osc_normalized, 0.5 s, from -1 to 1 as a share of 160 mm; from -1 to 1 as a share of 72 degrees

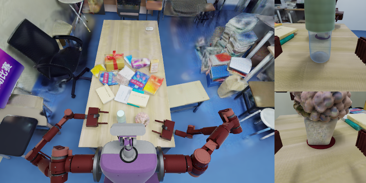R 342 -204 73, 33 94 -9, 94 -33 -1, 92. L 393 212 127, 2 -99 -17, -100 -2 -1, 92. Camera -108 -29 1334, 54 -2 -84, 0 -100 2

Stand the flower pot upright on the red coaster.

[-0.025, -0.074, 0.062, -0.003, 0.003, 0.000, -1.00, 0.000, 0.000, 0.000, 0.000, 0.000, 0.000, -1.00]
